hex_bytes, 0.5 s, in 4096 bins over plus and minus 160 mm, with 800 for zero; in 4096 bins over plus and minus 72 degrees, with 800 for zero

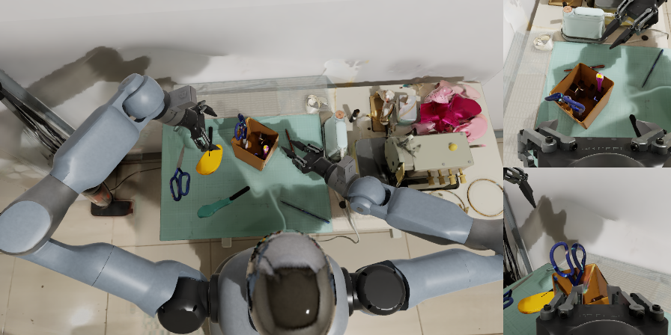R 100 1066 399, -67 38 63, 72 14 68, 32. L -109 983 408, 49 87 6, 12 0 -99, 103. Camera 1267, -1 96 29, 100 1 0

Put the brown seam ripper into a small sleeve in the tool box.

6F481B8A07907ED83CAF9800800800800800800000
